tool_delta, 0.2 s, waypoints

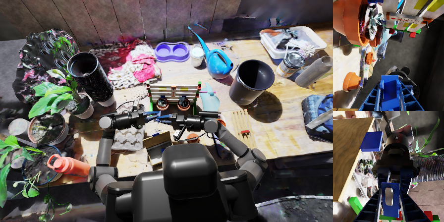R -53 969 363, -97 19 15, -15 -96 23, 28. L -69 977 397, 96 6 27, 1 -98 20, 27. Camera 1137, -2 92 39, 100 2 0

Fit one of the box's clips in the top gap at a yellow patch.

R501500500500500500510 L499499501500500500473
